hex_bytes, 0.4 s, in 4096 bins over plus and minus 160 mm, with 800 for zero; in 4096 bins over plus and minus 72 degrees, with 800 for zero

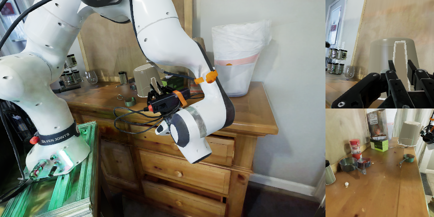R -54 213 630, -39 -41 82, 92 -14 36, 22. Camera 347, -4 45 89, 100 10 0

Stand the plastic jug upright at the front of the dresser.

77C82E9D197E7CF4D1FF9
